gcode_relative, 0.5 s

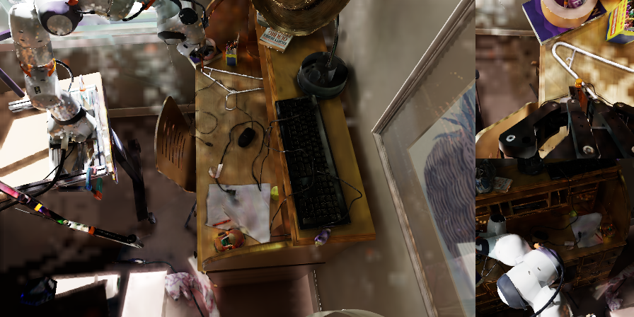R 630 122 190, 9 32 -95, 98 -21 2, 6. Camera 497 -978 1320, 12 43 -90, 96 -28 -1

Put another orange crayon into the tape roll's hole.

G91 G1 X30.8 Y132.0 Z-6.4 A5.4 B-0.4 C-4.8 S0.0
